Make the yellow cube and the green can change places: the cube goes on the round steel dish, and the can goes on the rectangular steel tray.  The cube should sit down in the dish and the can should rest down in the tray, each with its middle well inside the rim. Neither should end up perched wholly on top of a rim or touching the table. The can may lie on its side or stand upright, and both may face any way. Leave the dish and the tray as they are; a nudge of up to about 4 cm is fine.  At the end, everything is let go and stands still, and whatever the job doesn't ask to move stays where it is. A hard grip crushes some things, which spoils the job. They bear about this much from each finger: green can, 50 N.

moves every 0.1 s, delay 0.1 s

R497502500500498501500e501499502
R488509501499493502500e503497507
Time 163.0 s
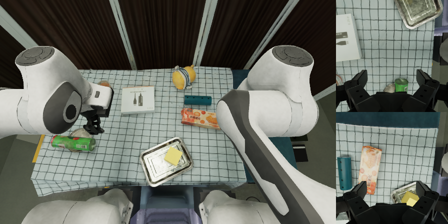C566 R557640302501600499501499400085e559554184 L436641302502600497496497400085e431554186

R473520502497485505500e507493515
R456533502495476508500e510489526
R441547500493469510500e512485539
R431558495492464511500e511482550
R427565489491461512500e508482558
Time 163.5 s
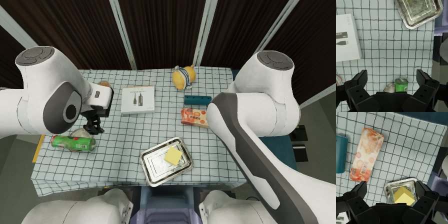C566 R543649301493600495530497405085e561552191 L436641302502600497496497400085e431554186

R426569482490459512500e503483563
R430569475491459512500e497485565
R436567469491460512500e491488563
R445564465492463511500e486492559
R455558464493467509500e483495553
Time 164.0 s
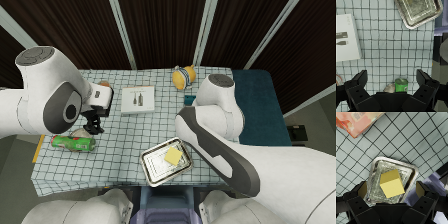C566 R518671291485597479575497433085e561547208 L436641302502600497496497400085e431554186

R464550466494473507500e482497545
R474540471496479506500e484499535
R483529480497485504500e487500525
R491518489499492503500e492500516
R495511495499496502500
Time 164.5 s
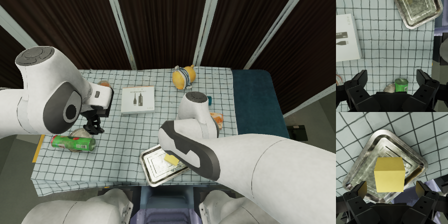C566 R508684281487594470590499456085e557546220 L436641302502600497496497400085e431554186

R497507497
R497506497
R497506497
R497506497
R498506498
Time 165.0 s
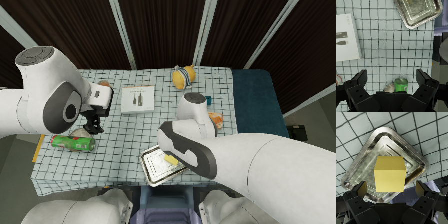C566 R508685281486594469590499457085e557546221 L436641302502600497496497400085e431554186

R500505498
R500504499
hold
hold
hold
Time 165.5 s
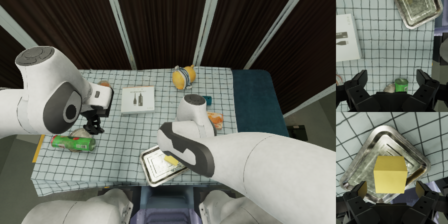C566 R508686280486594469590500457085e556547223 L436641302502600497496497400085e432554186

hold
R500498501
R500498501
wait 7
L497502501e501499502
L489508504e505497507
L477516509500501499500e510493516
L461528513499502498500e516489528
L445541513498503496500e518485540
L433552511497503495500e517482552
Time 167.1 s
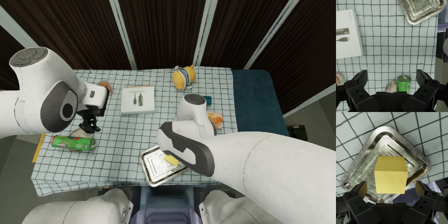C566 R508686281486594469590500457085e556547223 L427645305502600499495499400085e434553191

L426560506498503494500e512482561
L422564499498503494500e504484565
L421565490499502494500e496487565
L424564481500502494500e488490562
L429561474500502494500e481494557
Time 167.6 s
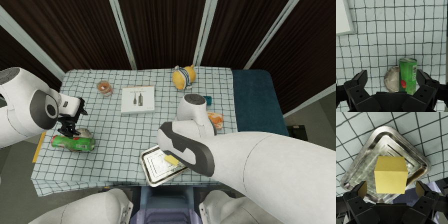C566 R508686281486594469590500457085e556547223 L400663305506600498491498400085e438548207

L438555470501501495500e477497549
L449548470501501496500e476499541
L463539474501501496500e478500531
L478528482501501497500e483501521
L491517491e490501512
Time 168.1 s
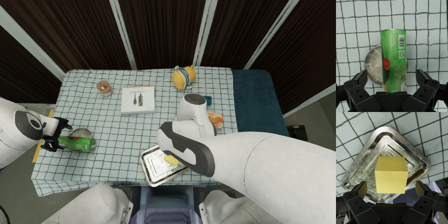C566 R507686281485594469590500457085e556547222 L376682292511599498489499401085e431547223

L499509498
L503504501
L503503501
L503503501
L502503500
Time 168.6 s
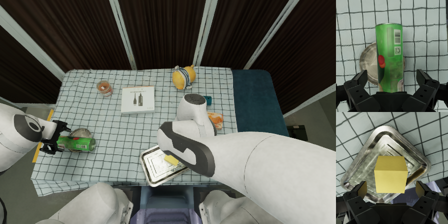C566 R508686281485594469590500457085e556547222 L375683292511599499489500401085e429547225

L501503499
L501503499
L500503499
L500502499
hold
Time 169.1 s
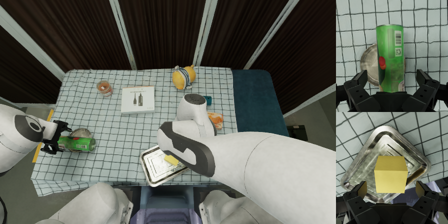C566 R508686281485594469590500457085e556547222 L376684292512599499489500401085e429547225

hold
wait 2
R496513494500502500500 L497514502500498500500
R491526488500503500500 L494529503500497500500
R488534486501504500500 L492538503499496500500
R485544485501503500500 L496547501499497499500
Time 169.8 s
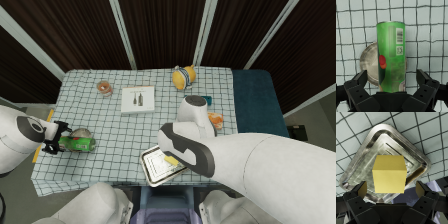C566 R507689278484594469589500455085e555547224 L374689292511599500491501400085e425548229

R485551485 L500550501
R487548489 L502543501
R490543493 L503534502
R492531498 L502519503
R492521501 L500507505
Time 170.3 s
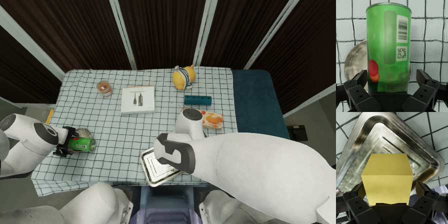C566 R505701273484594469589500454085e549548231 L375705291512599499493500400085e416551240

R491513504 L499499506
R490509505 L498496507
R490509505501500500460 L498496506500501500460
R490509504501500500460 L499496506500501500460
R492509503501500499460 L499497505500501500460
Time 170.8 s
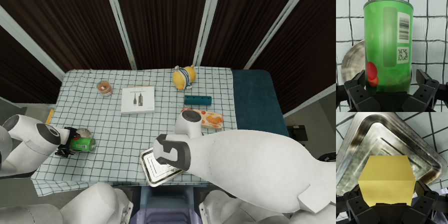C566 R504702273483594470589501454069e547548233 L374705292512599500493501400070e415551242

R495509502500500499460 L501498503500501500460
R497507501500500499460 L502499500499500500460
R498506501500500499460 L502499499499500500460
R499506500500500499460 L501499499499500500460
R499506500 L500499498499499500460
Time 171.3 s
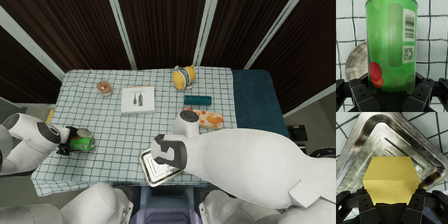C566 R503703274484594470589501454057e546549234 L375705293512599500492501400054e415551242

R500506500 L499499498499499500460
R500506500 L498498499
R500506500 L499498499
R501506500 L499498500
R501506500
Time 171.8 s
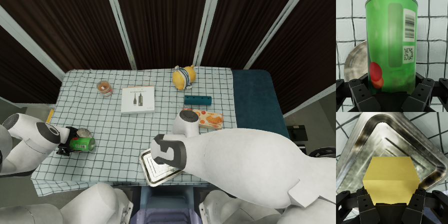C566 R503703274484594470589501454057e546549234 L375705292512599499493500400053e415551242

R501483500 L499477500
R501460499 L499456499
R502436499 L499435500
R503415499 L500421500
R507427499 L501438498
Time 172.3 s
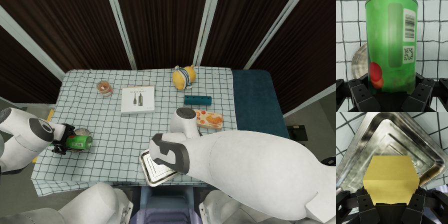C566 R500693274485593468590499456057e551548227 L374692293514599497493498400053e421549234

R512429498 L502443496
R516433496 L502449495
R517452495 L501466494
R516469496500502497490 L499480496
R516484497500502497490 L498492497
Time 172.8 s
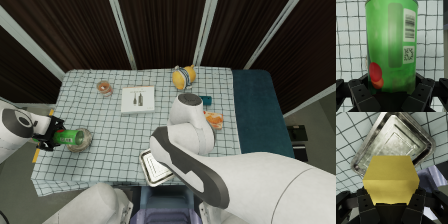C566 R499672275482594470589503455057e562547211 L375673293512599499493500400053e433546220

R516493497500501496490 L498500496
R517496497500501496490 L498503496
R516496497500501496490 L498503497
R514495497500502497490 L498503497
R509495498 L499503497
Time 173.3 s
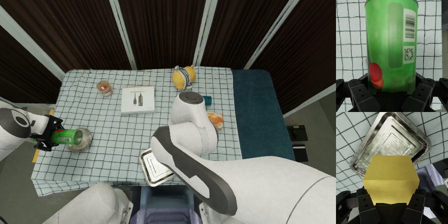C566 R502672274484594469589500454057e564547208 L375673293512599499493500400053e434546219

R506495498 L499502498
R503497497
R501499497
L500501502
hold
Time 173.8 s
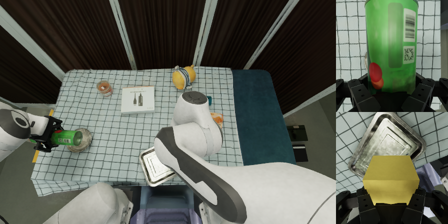C566 R503670274484594470588500453057e566548205 L375673292512599499493499400053e434546219

R498502501
R498501501
R498501501
R498501501
R498501501
R498501501
R498501501
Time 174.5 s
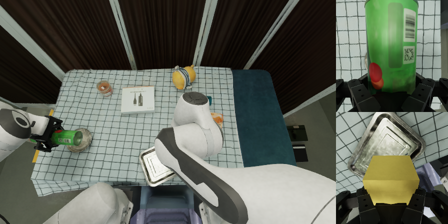C566 R503670273484594470588500453057e566548205 L375673292512599499493500400053e434546219

R498501501
R498501501
R498501501
R498501502
R498501502
R499500509500501499490e495498508
R499497528502505498490e488497517
R501493556504510495490e480495531
R506491588506516493490e470494548
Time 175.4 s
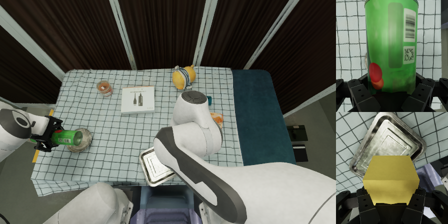C566 R503669278485595473587500450057e564548209 L374673292512599499493500400053e434546219

R515491616507522491490e464495566
R526495637508526490490e462500582
R523501604504519493490e471502568
R531506608504520492490e475507574
R540508611506522491490e481513575
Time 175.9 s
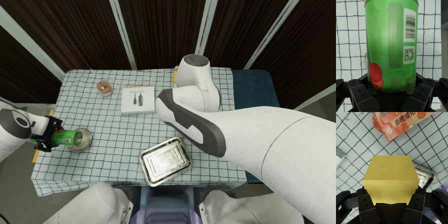C566 R509665315489598486572498430057e555547225 L374673292512599499493500400053e434546219

R550507620508525490490e487518576
R556507615509524491490e492522573
R554508598507520493490e497522563
R540508569505514495490e500518546
R520504539502508498490e501511527
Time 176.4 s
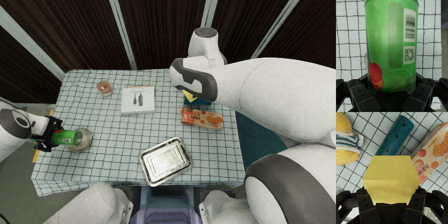C566 R530669356499600499547499412057e551553249 L374673292512599499493500400053e434546219

R506499518501504499490
R499495507
R500492503
R502492502
R504493501
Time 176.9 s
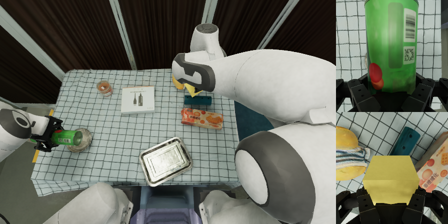C566 R530670360500600499545499411057e551555255 L374673292512599499493500400053e434546219

R505494500
R504495499
R503496498
R501496497
R500497496
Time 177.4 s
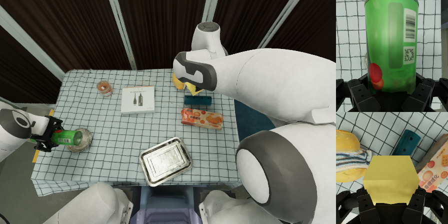C566 R531669361500600500544500410057e551555255 L374673292512599499493500400053e434546219

R500498497
R500499497
hold
R500501498
R500501499
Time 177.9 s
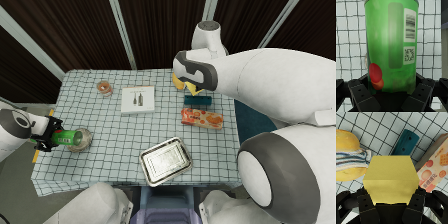C566 R531668360500600499544499410057e551555255 L374673293512599499492500400053e434546219

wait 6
L503500501500502500490e500500499
L510500506500506500490e501500498
L521500512500512500490e501500498
L535500520500519500490e501500496
L549501525500526500490e501500495
L562501527500533500490e501500493
L573501526500539501490e501500491
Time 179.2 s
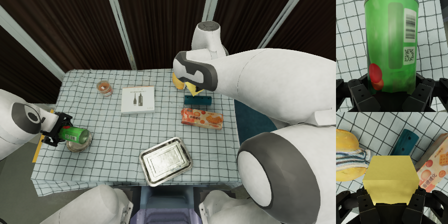C566 R531668360500600499544499410057e551555255 L386673301511599497468501405053e434546219

L583502521500543501490e501500489
L590502514499548501490e501501487
L596501506500551502490e499501484
L598500497500554502490e498501482
L599499488500556503490e496501480
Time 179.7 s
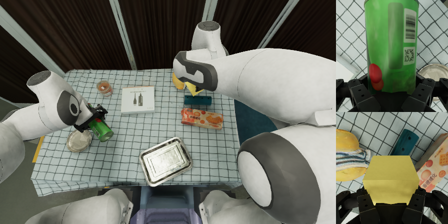C566 R531668360500600499544499410057e551555255 L422675310510599492419503441053e433547218

L597499478500557504490e493501480
L593499469501558504490e491501481
L587499461501558504490e488502482
L579499454501556504490e486502483
L569499450501554504490e485502485
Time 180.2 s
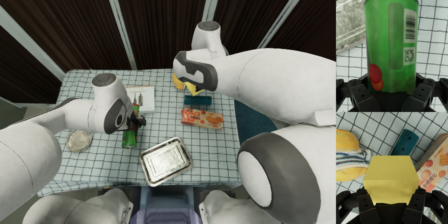C566 R531668360500600499544499410057e551555255 L463675302502599488401504511053e431547216

L560499448501551504490e484502487
L550499448502548504490e483502489
L540499451502543504490e483502490
L530499455502538504490e483502491
L520499462502532503490e484502492
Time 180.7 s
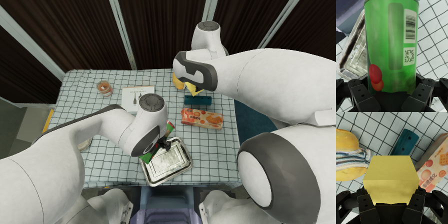C566 R531668360500600499544499410057e551555255 L488676284496599489424504564053e428547215

L511498470502525503490e486502492
L501498480502517503490e487502492
L494498490503510503490e489502492
L489497496503506504490
L487497499503504503490
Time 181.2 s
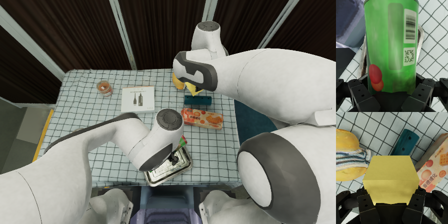C566 R531668360500600500544500410057e551555255 L494676276494599490438504578053e426547215

L488497499503503503490
L488498499503503503490
L488498498503502503490
L489498498502502503490
L493498498
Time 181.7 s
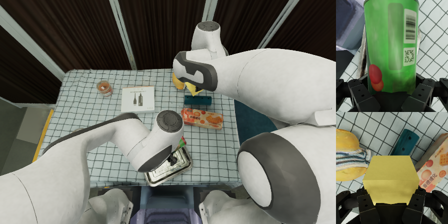C566 R531668360500600500544500410057e551555255 L492676276492599492440502580053e425547214

L496498500
hold
hold
hold
L501502500
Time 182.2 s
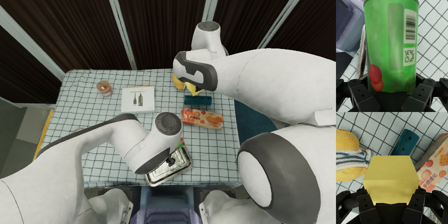C566 R531668360500600500544500410057e551555255 L490675276491599493441500581052e423547212

L501502500
L501502500
L501502500
L501502500
L501502500
L501502500
L501502500
L501501500
L501501501
L502500501
L502500501
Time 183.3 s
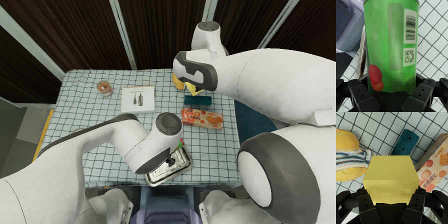C566 R531668360500600500544500410057e551555255 L490675275490599493441500580052e424547213

L502499502
L502499502
L502499502
L504513498501499498490
L507528494502499497490
L508542490502500497490
L505538489
L504541487501500498490
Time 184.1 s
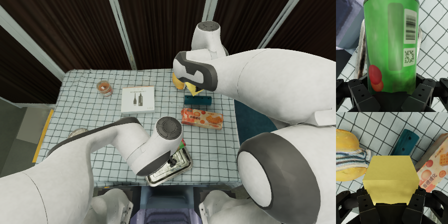C566 R531668360500600500544500410057e551555255 L492683275492600495441500580052e429547217

L505542489502499497490
L507546488503499495490
L504537489502499496490
L502540490
L501541493
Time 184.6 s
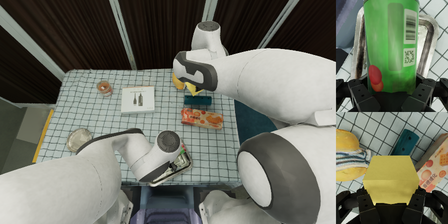C566 R531668360500600500544500410057e551555255 L494697272495600497441499581052e440547227

L501534496
L500531496
L500527497
L502517499
L503509500
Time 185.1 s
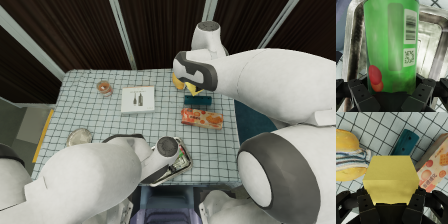C566 R531668360500600500544500410057e551555255 L494709270495600497441500580052e451550235

L503503501
L503499501
L502498500501499498533
L500498499500499499533
L499499499500499499533
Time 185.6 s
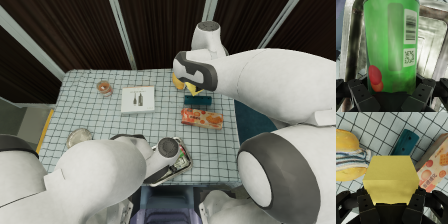C566 R531668360500600500544500410057e551555255 L495710271497600497441500580059e453551237

L497499500500499500526
L497499500500499500515
L497499499
L498499498
L498499498
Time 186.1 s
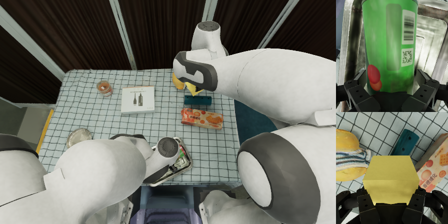C566 R531668360500600500544500410057e551555255 L495710271497600498440500580085e453551237

L498499498
L498499498
L499499498
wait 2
L501479500
L502459501
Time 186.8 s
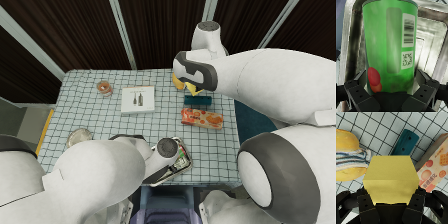C566 R531668360500600500544500410057e551555255 L495709271497600498440500580085e449550234

L501441501
L501427501
L500426500
L500430499
L499453498
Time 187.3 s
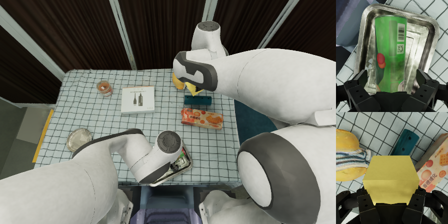C566 R531668360500600500544500410057e551555255 L495687272496600498438499579085e433547220

L500475497
L501492497498503500500
L500503496497503501500
L500505497497503501500
L501504497497502501500
